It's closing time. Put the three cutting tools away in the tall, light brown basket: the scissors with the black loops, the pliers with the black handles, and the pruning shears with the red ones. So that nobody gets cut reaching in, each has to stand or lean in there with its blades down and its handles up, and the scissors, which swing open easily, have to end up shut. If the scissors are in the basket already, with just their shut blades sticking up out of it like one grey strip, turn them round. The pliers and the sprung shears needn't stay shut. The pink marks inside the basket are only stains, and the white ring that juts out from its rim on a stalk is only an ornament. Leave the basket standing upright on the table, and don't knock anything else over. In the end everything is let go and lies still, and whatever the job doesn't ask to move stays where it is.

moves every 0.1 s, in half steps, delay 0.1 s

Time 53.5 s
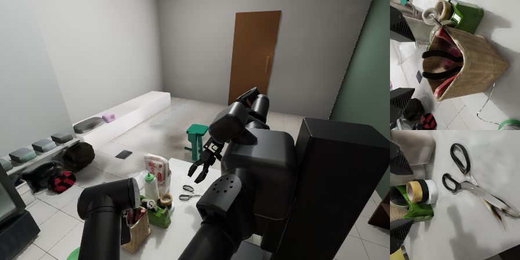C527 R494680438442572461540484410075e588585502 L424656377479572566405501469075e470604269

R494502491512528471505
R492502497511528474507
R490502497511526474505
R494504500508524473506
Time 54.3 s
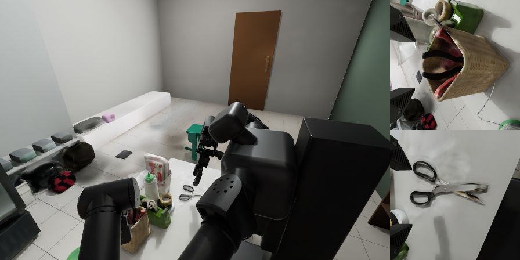C527 R498685440476597494495492400087e568614503 L424656378479572566405501470075e470604269

R509516511509524458500
R506518509507516469500
R500520506503508481500
R499512503501502491500e479490502
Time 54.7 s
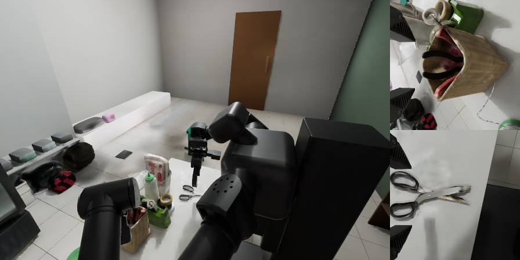C527 R500689442499600500482500402089e559622500 L424656377479572566405501470075e470604269

R496504502e487484505
R495498504
R497498503
R496498502
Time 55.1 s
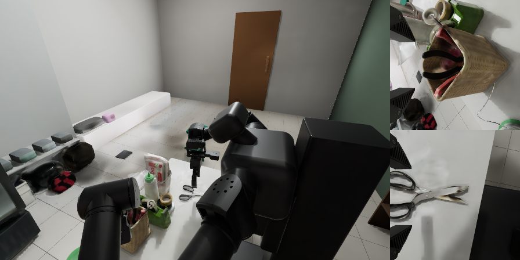C527 R500689442500600500482500402089e557622500 L424656377479572566405501470075e470604269

R496498502
hold
hold
hold
R500520500500500500484
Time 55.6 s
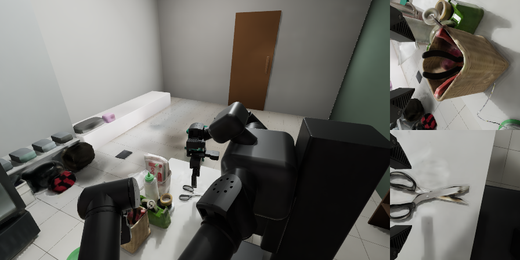C527 R500689443500600500482500402089e557622500 L424656377479572566405501470075e470604269

R501538502500500500484
R508566499499498498478
R509582496499498498486
R513574495499500498492e500514494
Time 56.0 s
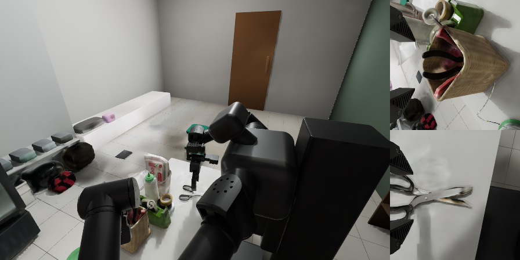C527 R499700444498600501483501401067e558624499 L424656377479572566405501470075e470604269

R510556494e498508496
R504536500
R503524501
R505514496
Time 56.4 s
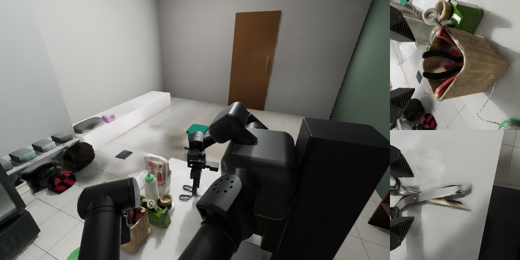C527 R500708443499600501482501402065e558626498 L424656377479572566405501470075e470604269

R503506497
R502502495
R503502497
R503502497
R503502497
hold
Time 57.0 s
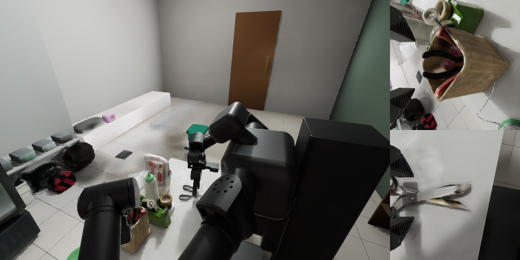C527 R501709443499600501482500402065e558627498 L424656377479572566405501470075e470604269

R501504497
R499506498
R500510500
R500510500
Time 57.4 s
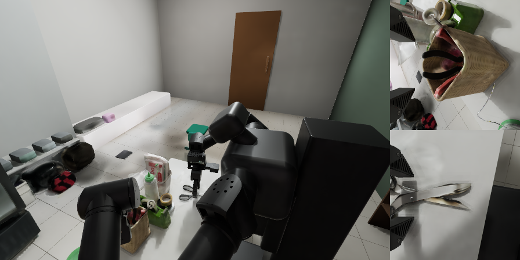C527 R500710443499600500483500402065e558627498 L424656377479572566405501470075e470604269

R502510499
R502510499
R501510502
R501510502
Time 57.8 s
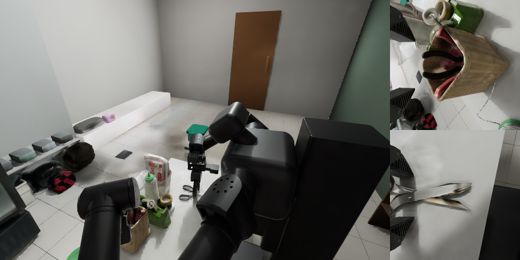C527 R501712443499600500483500402065e558628497 L424656377479572566405501470075e470604269

R500500500
hold
R500498500
hold
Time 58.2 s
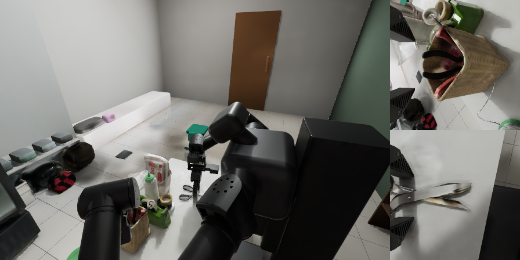C527 R501712443499600500483500402066e557628497 L424656377479572566405501470075e470604269

R500496500500500500481
R500494500500500500481
R500492500500500500465
R500494500500500500473
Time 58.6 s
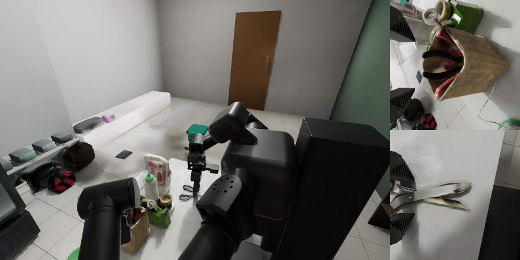C527 R501711443499600501483500401045e557627497 L424656377479572566405501470075e470604269

R501496502500502500477
R501496502500502500487
R498496505500502500470
R500496504500500500470
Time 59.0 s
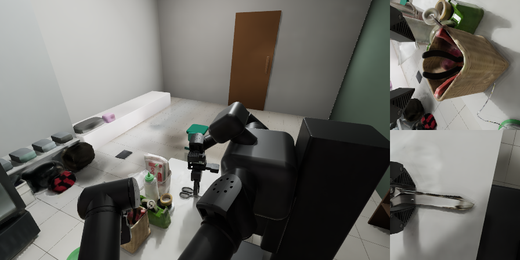C527 R501710442499600500483500401031e558627497 L424656377479572566405501470075e470604269

R499496507500500500471
R496496506
R496498506
R498498505
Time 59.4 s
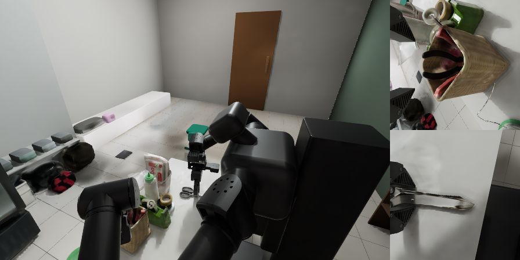C527 R501710442500600500483500401031e558627498 L424656377479572566405501470075e470604269

R498498505
R497498503
hold
hold
hold
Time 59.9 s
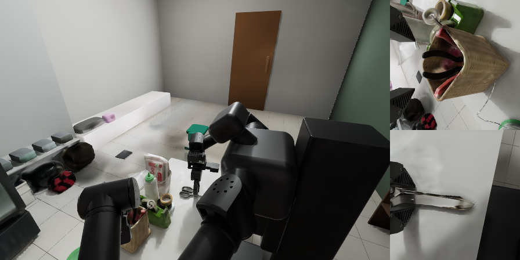C527 R501710443499600500483500401031e558626498 L424656377479572566405501470075e470604269

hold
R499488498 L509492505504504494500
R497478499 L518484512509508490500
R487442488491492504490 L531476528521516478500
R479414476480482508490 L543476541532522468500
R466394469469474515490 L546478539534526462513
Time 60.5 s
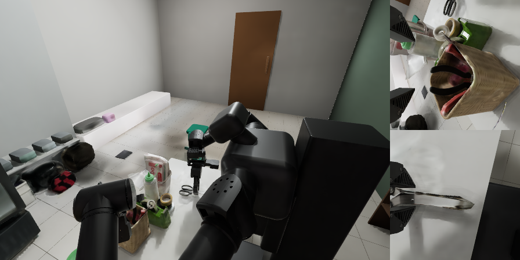C527 R499699439498600492489492401031e557623499 L432651384499563578403519483075e470605269

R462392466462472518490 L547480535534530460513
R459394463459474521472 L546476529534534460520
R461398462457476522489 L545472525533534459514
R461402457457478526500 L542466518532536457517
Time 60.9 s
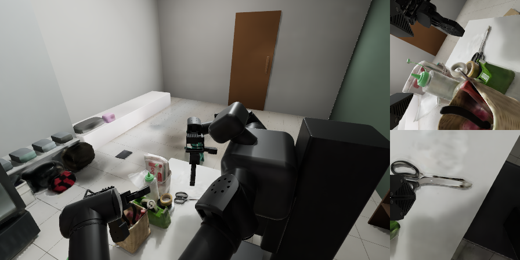C527 R492675429489590457515459410000e555620500 L444643391540533586416550520097e467610273

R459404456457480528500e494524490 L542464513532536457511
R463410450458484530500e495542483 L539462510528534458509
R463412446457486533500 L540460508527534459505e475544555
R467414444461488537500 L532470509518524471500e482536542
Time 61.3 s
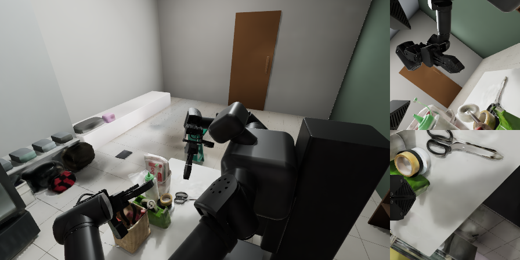C527 R485658420479572434534442426000e554626497 L453634393564503577439563548107e463616280

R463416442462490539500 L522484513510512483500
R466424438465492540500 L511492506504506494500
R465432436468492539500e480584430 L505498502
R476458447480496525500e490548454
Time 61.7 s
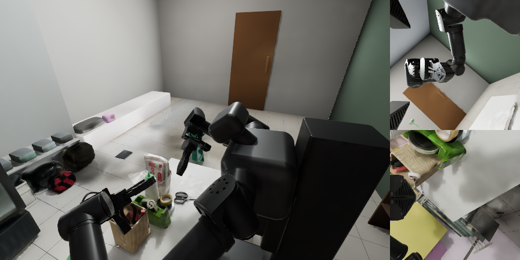C527 R478643408468546417556439444000e551640487 L456632394568495573446565554108e461619285

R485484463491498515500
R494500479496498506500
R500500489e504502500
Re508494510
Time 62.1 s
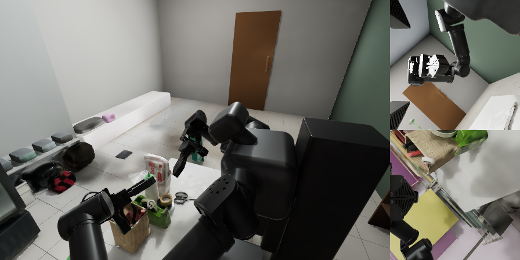C527 R475640404465540415560440447000e549646482 L456632394568495573446565554108e461619285

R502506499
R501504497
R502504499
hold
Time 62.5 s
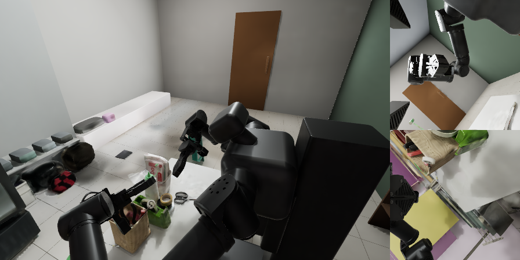C527 R476641404465541416560441447000e550645483 L456632394568495573446565554108e461619285

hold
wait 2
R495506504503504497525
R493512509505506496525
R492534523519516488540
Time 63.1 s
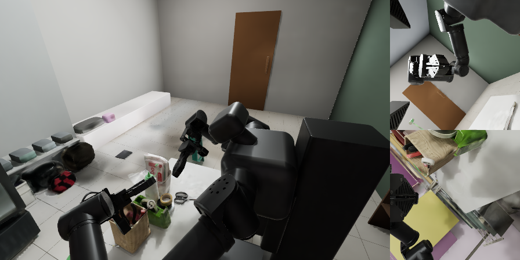C527 R474643405463545418556440442021e552639488 L456632394568495573446565554108e461619285

R492552533530524479540e534408579
R501568545538524472540e520398576
R505576550542522470539
R506572547539520469538
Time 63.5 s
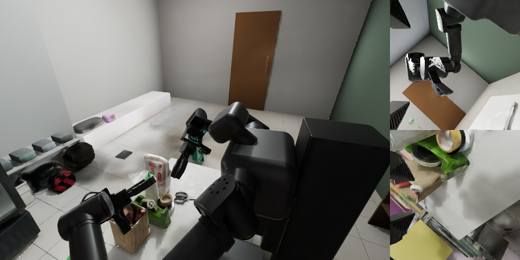C527 R474654413461567437536448422065e554629496 L456632394568495573446565554108e461619285

R506570547539520469527
R504572548540520471522
R506572547540518471513
R506576547540518471509
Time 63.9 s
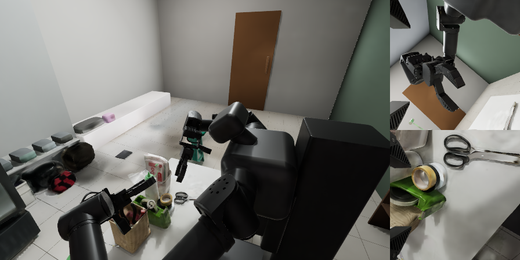C527 R475670424471589466513468406096e548623498 L456632394568495573446565554108e461619285

R505578545539518469505
R508578542535516470500
R506578541534514473500
R505560528523510482500
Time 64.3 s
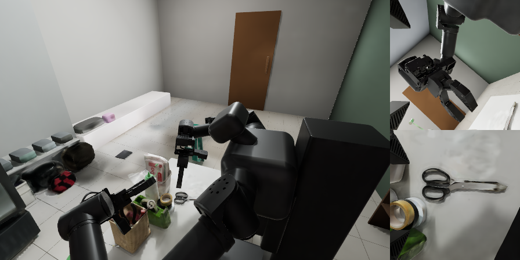C527 R477686435488599495496494400101e540623495 L456632394568495573446565554108e461619285

R503542512513506490500
R499520507507502495500e488484503
R501508497e490480506
R497496503
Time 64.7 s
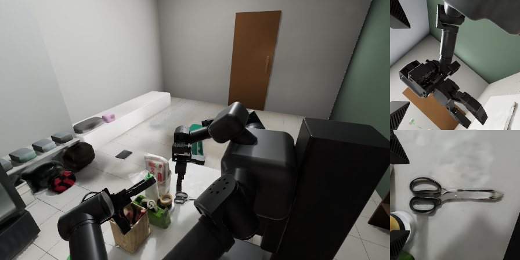C527 R477691436492600500494500400101e536624493 L456632394568495573446565554108e461619285

hold
hold
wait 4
R500520500
R498540501
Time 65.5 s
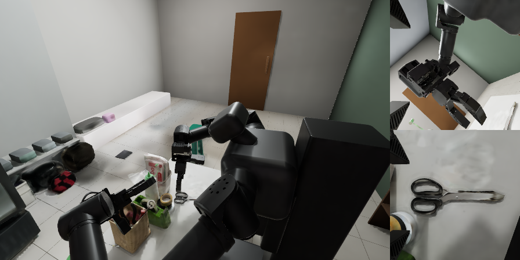C527 R476692436492600501494500400101e536624493 L456632394568495573446565554108e461619285

R504572498
R504592494500498500500e500528485
R508586493e498524486
R507566495
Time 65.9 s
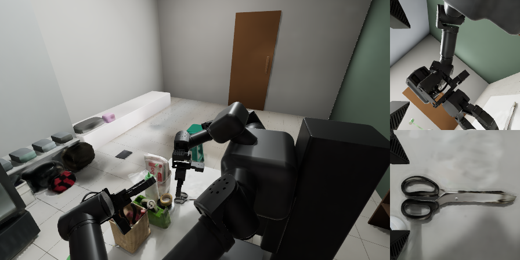C527 R476707436491600501494501400101e537627491 L456632394568495573446565554108e461619285

R503542497
R505530496
R502516495
R504508494
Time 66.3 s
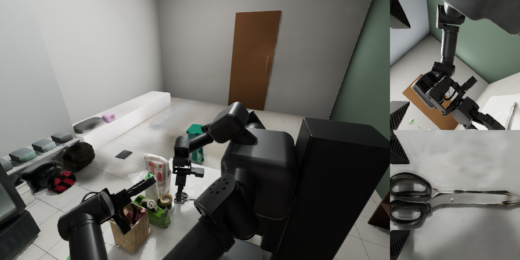C527 R477713436491600501494501400101e536629490 L456632394568495573446565554108e461619285

R502502495
R500502496
R500502496
R500502496
hold
R501504497
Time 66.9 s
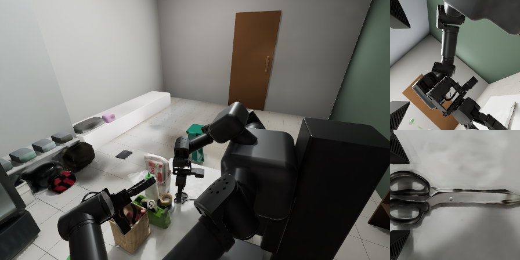C527 R477713436492600501494501400101e536630490 L456632394568495573446565554108e461619285

R502508499
R500510500
R500510500
R500508500
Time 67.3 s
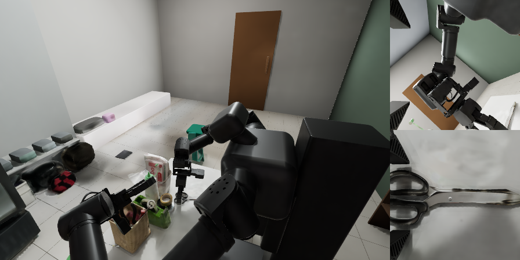C527 R476715436491600501494501400101e536630489 L456632394568495573446565554108e461619285

R502510499
R502510499
R502510499
R500510500
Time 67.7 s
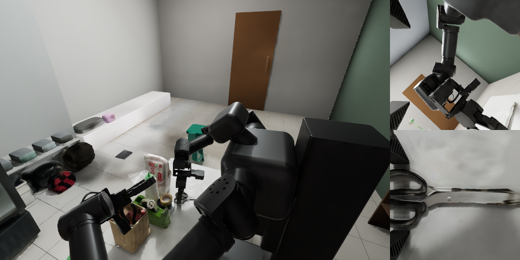C527 R477716436491600501495500400102e536631489 L456632394568495573446565554108e461619285

R500500500
R500500500
hold
R500498500
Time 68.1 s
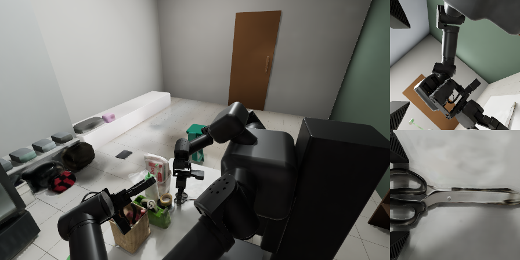C527 R477716436492600501494500400103e536631489 L456632394568495573446565554108e461619285

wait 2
R500494500500500500494
R500492500500498500494
R499490503501500502488
R499490503501500502491
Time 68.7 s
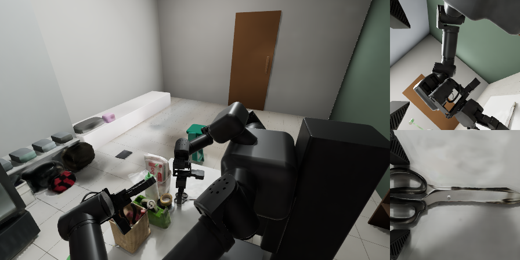C527 R477715435491600501495501400095e536630489 L456632394568495573446565554108e461619285

R500490504500500500488
R499492503500500500491
R499494503500500500464
R499498503500500500467
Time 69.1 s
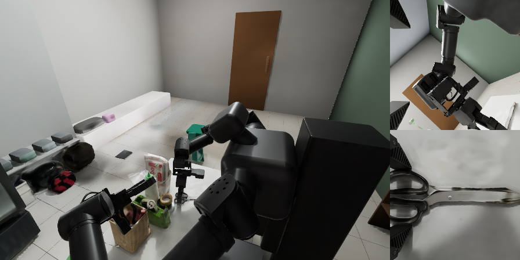C527 R477714435491600501495501400085e536630489 L456632394568495573446565554108e461619285

R501500502500500500470
R501500502500502500470
R499500503500502500470
hold
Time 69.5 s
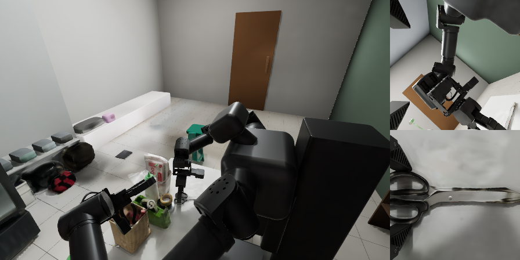C527 R477714435491600501495500400085e536630489 L456632394568495573446565554108e461619285

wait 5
R501494502
R500488500
R499482498
R496478500
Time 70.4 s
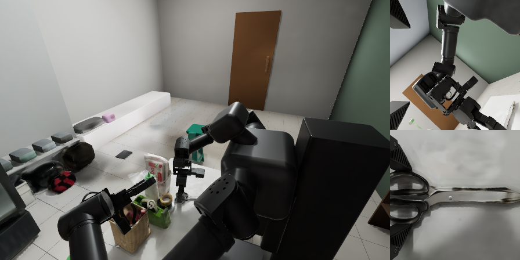C527 R477712435492600501494500400085e537630490 L456632394568495573446565554108e461619285

R494484500
R494492500
R497496499
R497496499
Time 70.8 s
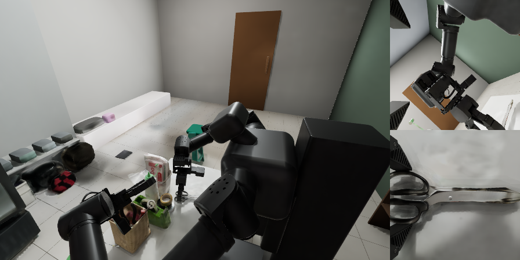C527 R477711436492600501494500400085e537629490 L456632394568495573446565554108e461619285

R497496499
R497498499
R497498499
hold
R501498497
R507500495
R522500485500498500490
R536502477
R551504462499484498490
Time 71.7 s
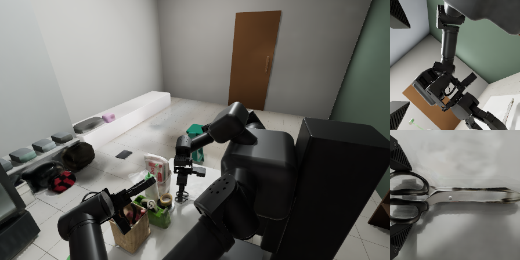C527 R480710433491600501495500400085e538629490 L456632394568495573446565554108e461619285

R563506453499474498490
R558506442500462500490
R554504435502454499490
R542502427502450499490
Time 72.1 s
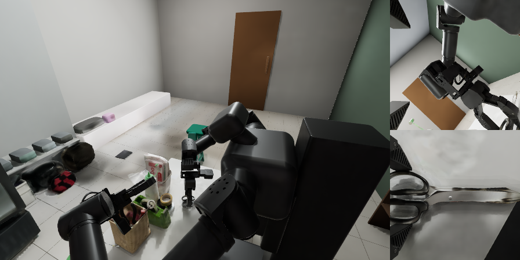C527 R491711423491600500519501402085e536632488 L456632394568495573446565554108e461619285

R531500427500446500490
R517500426501444502490
R509500425501446502490
R500498426501448502490
